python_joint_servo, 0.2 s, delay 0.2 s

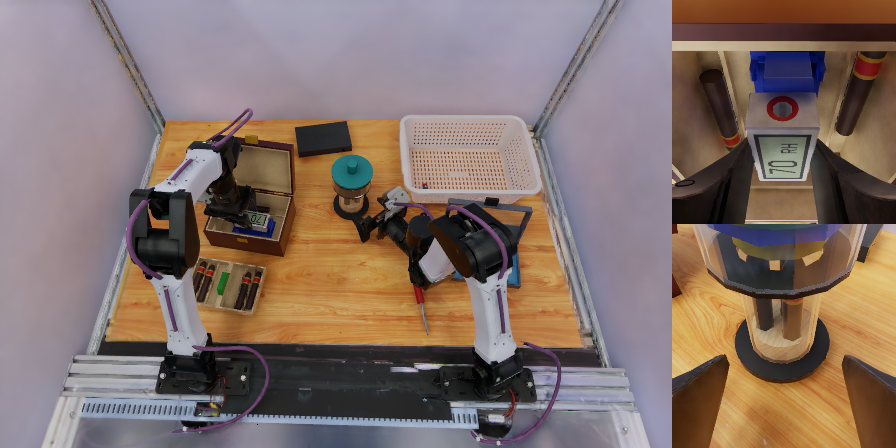R joints 27 126 39 86 -13 0, 416 -54 57, 77 64 -3, 64 -77 0, 84. L joints -3 117 90 -62 -2 -85, 384 251 56, 1 3 -100, 99 -15 0, 40. Camera -167 0 976, 50 3 -86, 2 -100 -2
right.servo_j([0.466, 2.197, 0.675, 1.499, -0.229, -0.004])
right.gripper.move(0.084)
left.servo_j([-0.061, 2.049, 1.573, -1.084, -0.028, -1.479])
left.gripper.move(0.040)

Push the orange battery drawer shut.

right.gripper.move(0.085)
left.servo_j([0.009, 2.090, 1.581, -1.075, 0.084, -1.412])
left.gripper.move(0.000)
